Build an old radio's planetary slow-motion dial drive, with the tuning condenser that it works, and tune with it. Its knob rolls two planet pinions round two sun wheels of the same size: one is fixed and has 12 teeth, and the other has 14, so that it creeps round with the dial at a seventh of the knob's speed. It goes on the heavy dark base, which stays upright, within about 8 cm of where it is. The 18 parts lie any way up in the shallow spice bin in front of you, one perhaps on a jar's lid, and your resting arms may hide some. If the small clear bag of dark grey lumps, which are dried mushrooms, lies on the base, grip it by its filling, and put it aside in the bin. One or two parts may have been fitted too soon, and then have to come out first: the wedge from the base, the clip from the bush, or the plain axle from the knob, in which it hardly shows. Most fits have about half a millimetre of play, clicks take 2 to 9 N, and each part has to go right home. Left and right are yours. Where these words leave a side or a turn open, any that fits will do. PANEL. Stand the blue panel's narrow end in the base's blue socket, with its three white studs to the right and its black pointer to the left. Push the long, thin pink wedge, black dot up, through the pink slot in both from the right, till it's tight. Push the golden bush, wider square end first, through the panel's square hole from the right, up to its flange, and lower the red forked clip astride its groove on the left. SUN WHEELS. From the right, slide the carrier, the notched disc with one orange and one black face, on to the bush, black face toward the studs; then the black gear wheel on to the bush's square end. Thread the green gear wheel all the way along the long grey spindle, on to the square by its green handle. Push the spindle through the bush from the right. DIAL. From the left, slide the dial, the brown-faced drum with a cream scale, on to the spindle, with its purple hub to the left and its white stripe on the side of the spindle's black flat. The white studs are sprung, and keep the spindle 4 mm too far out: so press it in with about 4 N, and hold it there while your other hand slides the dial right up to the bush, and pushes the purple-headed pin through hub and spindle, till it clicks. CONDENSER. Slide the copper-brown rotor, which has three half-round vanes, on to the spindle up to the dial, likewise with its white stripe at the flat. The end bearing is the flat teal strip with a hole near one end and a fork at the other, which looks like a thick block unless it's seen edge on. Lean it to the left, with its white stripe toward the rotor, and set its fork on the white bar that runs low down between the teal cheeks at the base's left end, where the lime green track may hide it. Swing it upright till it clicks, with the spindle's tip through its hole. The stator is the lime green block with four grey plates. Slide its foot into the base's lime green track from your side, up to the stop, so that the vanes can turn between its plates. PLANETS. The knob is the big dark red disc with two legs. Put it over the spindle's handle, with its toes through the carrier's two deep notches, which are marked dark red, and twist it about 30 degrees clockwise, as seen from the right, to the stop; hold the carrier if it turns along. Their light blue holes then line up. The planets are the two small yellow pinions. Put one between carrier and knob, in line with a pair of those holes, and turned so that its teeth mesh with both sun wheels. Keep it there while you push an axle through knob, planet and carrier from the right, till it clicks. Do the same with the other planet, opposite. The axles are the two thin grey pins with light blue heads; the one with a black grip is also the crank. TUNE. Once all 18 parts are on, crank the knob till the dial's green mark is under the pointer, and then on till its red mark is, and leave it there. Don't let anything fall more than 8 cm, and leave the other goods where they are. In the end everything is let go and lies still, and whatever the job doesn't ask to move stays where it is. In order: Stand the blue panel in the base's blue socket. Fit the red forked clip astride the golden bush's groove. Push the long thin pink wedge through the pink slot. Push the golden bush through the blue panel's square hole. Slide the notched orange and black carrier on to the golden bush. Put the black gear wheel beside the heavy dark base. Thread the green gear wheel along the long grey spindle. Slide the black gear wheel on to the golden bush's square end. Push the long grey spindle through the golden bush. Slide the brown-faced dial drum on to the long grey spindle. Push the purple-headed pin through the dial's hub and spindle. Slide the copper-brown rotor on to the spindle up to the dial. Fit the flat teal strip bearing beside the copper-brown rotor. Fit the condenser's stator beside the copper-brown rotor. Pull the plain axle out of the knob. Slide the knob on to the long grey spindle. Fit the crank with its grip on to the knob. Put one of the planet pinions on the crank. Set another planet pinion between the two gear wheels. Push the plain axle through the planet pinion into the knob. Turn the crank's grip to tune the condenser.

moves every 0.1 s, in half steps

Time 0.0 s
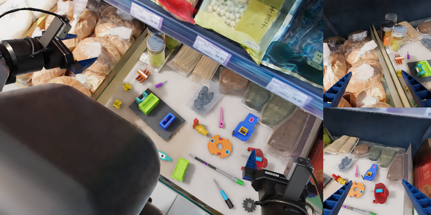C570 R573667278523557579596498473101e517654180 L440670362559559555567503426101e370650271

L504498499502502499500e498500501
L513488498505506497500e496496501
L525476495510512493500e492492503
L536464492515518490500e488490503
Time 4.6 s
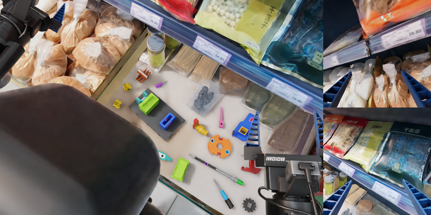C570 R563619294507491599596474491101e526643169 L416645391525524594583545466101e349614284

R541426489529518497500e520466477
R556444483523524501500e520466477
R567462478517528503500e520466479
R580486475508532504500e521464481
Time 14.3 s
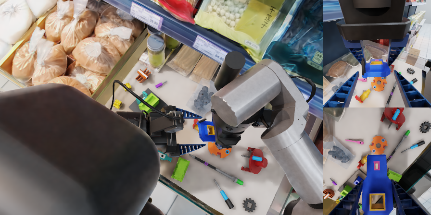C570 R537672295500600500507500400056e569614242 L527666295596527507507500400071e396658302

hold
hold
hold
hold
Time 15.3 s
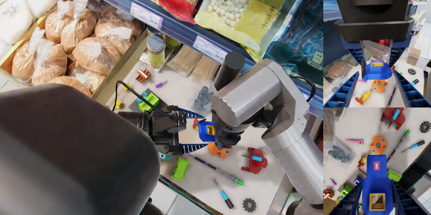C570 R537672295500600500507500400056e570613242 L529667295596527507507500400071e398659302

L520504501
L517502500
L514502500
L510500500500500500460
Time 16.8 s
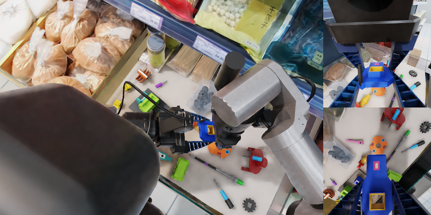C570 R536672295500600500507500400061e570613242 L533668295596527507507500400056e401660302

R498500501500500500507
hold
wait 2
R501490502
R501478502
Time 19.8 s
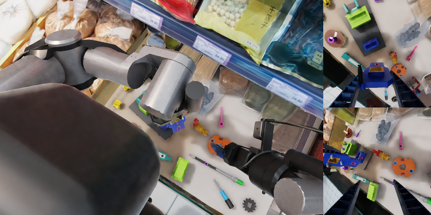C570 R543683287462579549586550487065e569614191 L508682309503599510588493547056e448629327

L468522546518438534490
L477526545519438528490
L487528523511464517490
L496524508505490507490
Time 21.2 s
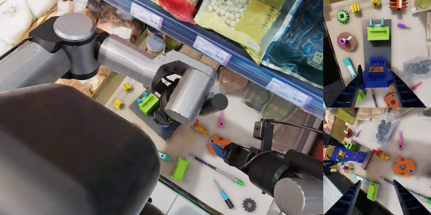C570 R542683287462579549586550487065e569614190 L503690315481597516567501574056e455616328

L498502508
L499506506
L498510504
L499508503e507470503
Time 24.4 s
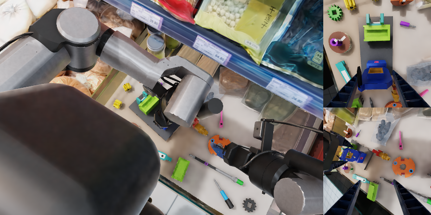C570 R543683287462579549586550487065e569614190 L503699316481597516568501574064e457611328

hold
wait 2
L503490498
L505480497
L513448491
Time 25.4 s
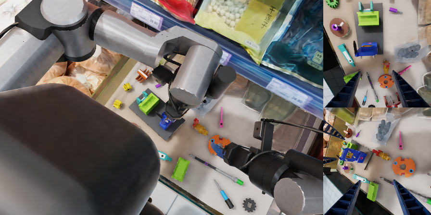C570 R543683287462579549586550487065e569614190 L517682315497600502569500572057e455605330

L582558514469498465460
L549602505479496480473
L529610497488498489492
L512582492493500497500
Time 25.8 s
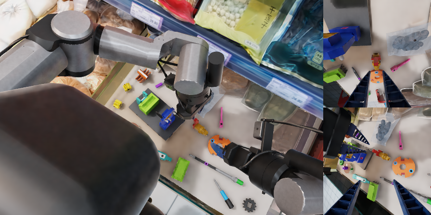C570 R543683287462579549586550487065e569614190 L527700316512599489568500573024e453617329

L501548497
L503518498
L500506500
hold
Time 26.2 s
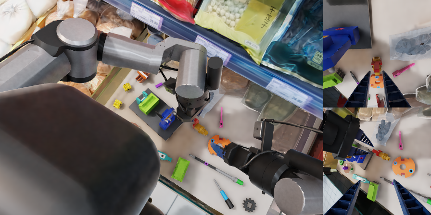C570 R543683287462579549586550487065e569614190 L527705315511599488568501573024e454620327

hold
L502508499
L503518498
L502524496
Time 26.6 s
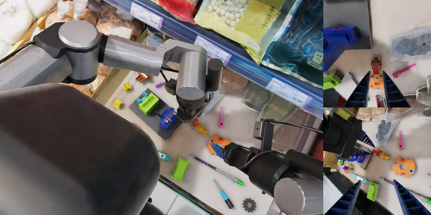C570 R543683287462579549586550487065e569614190 L528707315512599489568500573024e455621326

L501524497
L501520497
L502516499
L500510500500500500477
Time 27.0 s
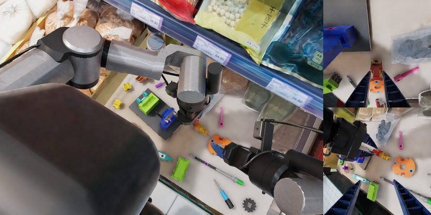C570 R543683287462579549586550487065e569614190 L528711314512599489568500573017e456623325

L498504501500500500477
L498500501500500500490
L498500501500500500490
L498500501500500500490
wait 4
L500494500
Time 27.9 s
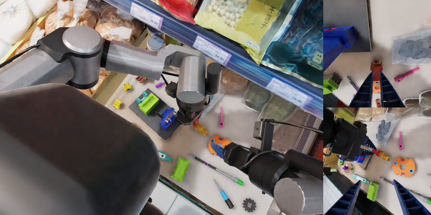C570 R543683287462579549586550487065e569614190 L528711314512599488568500573011e456623325

L498488501
L498478504
L498468504
L499468503
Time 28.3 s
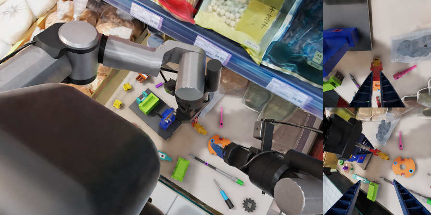C570 R543683287462579549586550487065e569614190 L527707315511599489568500573012e454621327

L501470502
L500482500
L503492501
L502496499
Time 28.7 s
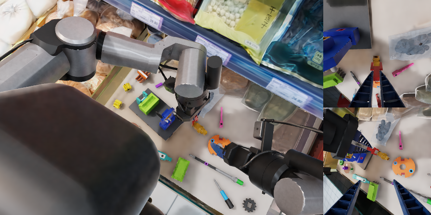C570 R543683287462579549586550487065e569614190 L527704315512599489568500573012e454619328

L502496499
L502496496
L503496498
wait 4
R505512511498500494500 L500490500
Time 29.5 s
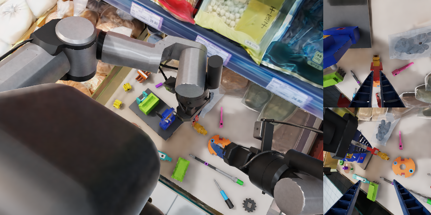C570 R543684288463579549586549486065e569615192 L527703315512599488568500573012e454618328

R509524520498500487500 L500480500
R513548544495498475500 L497450502
R519570560491496465500 L495428503
R516576574493494461460 L475414512495500496490
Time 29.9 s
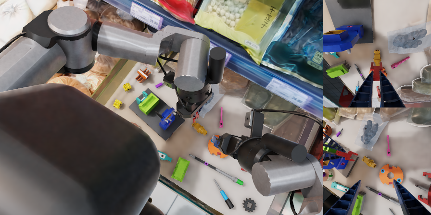C570 R548696297481588544595528485058e569624203 L526692315512598487569501573011e451614331

R519580577492494460460 L450412519488498496490
R515580572491494462471 L427430531489496495490
R516576569492496464491 L415448529491498494490e397498541
R506554544495498479500 L403462532494498495490e389504532
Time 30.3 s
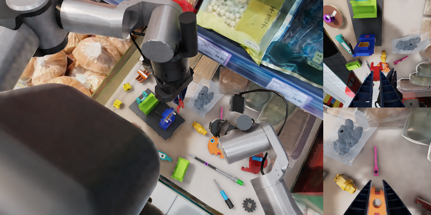C570 R553712310505592539599500487022e564636221 L510678320516597480568504573011e433609340

R497532524498498494500 L403468532495498493490
R504514509 L407474530502498496490
R499504503 L413478528508498497490
L451504514
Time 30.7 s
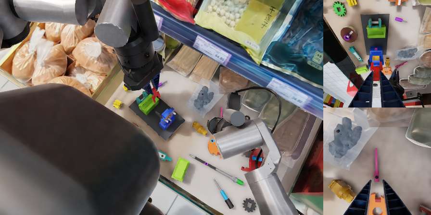C570 R553715312506592538599499487022e562638224 L493673326519597483567500574011e414607343

L485528506
L497524499
L497510499e499516498
Le499512498
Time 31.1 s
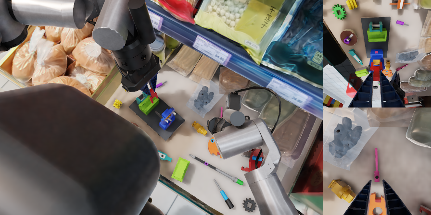C570 R553715312506592538599499487022e562638224 L492676326519597483567500574012e412609343

hold
hold
hold
R501508504
R501518509
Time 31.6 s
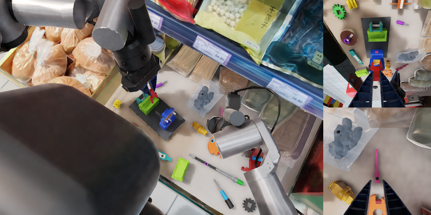C570 R553716313506592538599499487022e562638225 L491676326519597483567500574012e412609342

R503522508
R503522508
R503518508
R502516506
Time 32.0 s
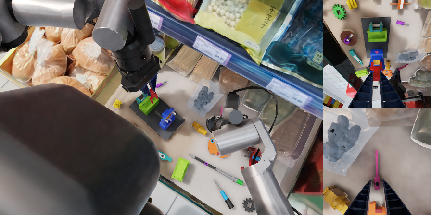C570 R553720314506592538599499487022e560640226 L491676326519597483567500574012e412609342

R501508502500500500478
R500504500500500500478
R502502499500500500491
R501502497500500500491
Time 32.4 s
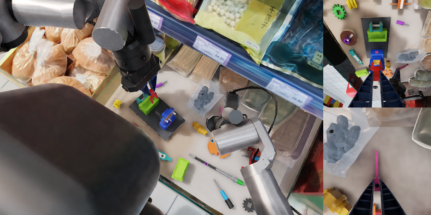C570 R553721315506592539599499488011e560640227 L491676326519597483567500574012e412609342

R501502497499500498491
hold
hold
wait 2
R497494492
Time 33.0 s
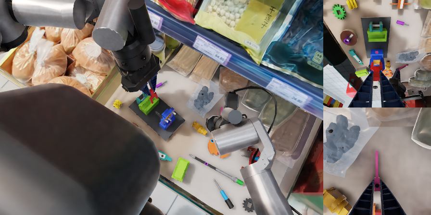C570 R553721315507592539599498488011e560640227 L491676326519597483567500574012e412609342

R494486487
R487464477
R480444467
R460456462507470503491
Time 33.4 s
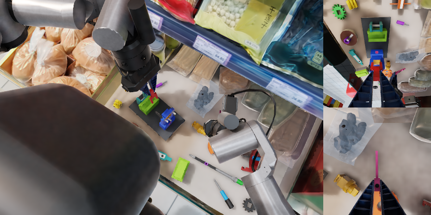C570 R550715310507593537599498487011e562638223 L491676326519597483567500574012e412609342

R442476457509440506491
R441498453508432504491
R444506461509430503491
R445510462511430505491
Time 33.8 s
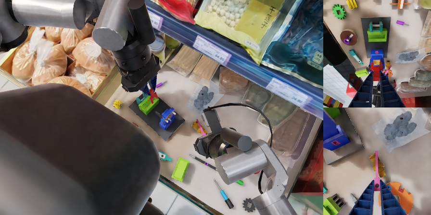C570 R537713301482589541593501537010e567631213 L491676326519597483567500574012e412609342

R448508466511430505491
R444508492507448503491
R437504521506464501491
R447498529504480502491
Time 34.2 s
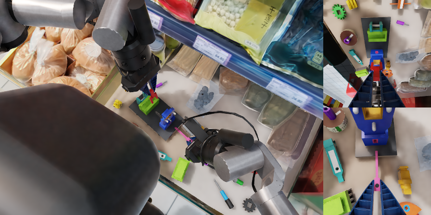C570 R523715298464587534570500572010e568630216 L491676326519597483567500574012e412609342

R475496524
R493498514
R497498507e494510499
hold
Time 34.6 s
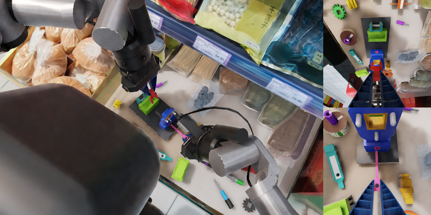C570 R520714301463586534568501573010e566633219 L491676326519597483567500574012e412609342

R501498504
R502498503
R502498503
R502498503
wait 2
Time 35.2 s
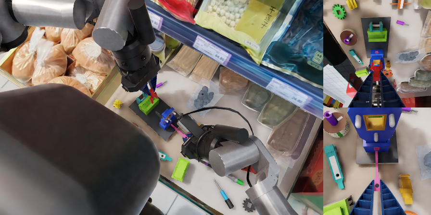C570 R520714301463586534568500573010e566633219 L491676326519597483567500574012e412609342

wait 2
R498500504
R495500506
R493498507
R493500507
R493500507
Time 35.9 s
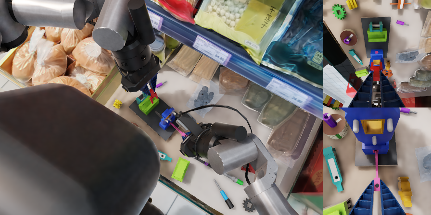C570 R519714302463586534568500573010e566634220 L491676326519597483567500574012e412609342

R492500506
R488498508
R485496510
R485496510
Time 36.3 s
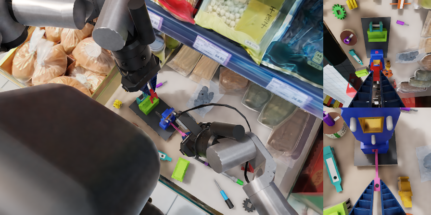C570 R520715302464587533569500573011e565634221 L491676326519597483567500574012e412609342

R487494509
R487492509
R487492509
R487492509
R487492509
R487492509
R487492509
R487492509
R487492509
R487492509
R487492509
R487492509
R487492509
R489492505
R492492503501498502491
R494492502
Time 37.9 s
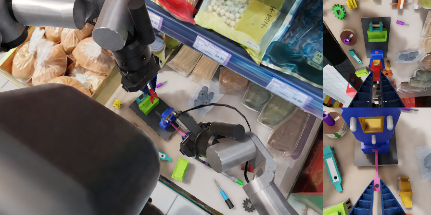C570 R519715302464587533568501573011e565634221 L491676326519597483567500574012e412609342

R497494499500498500491
R501494497
R504496495497498499491
R502498496
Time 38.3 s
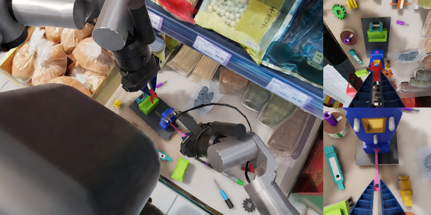C570 R520714302463587532568502574011e566633221 L491676326519597483567500574012e412609342

hold
hold
hold
R498500501
R495500503
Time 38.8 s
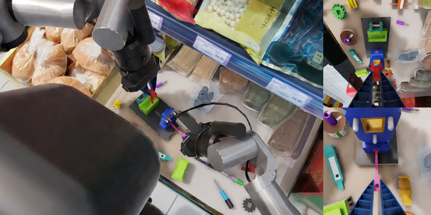C570 R520714302464588532568501574011e566633221 L491676326519597483567500574012e412609342

R493500507
R491500508
R495502506
R496500505
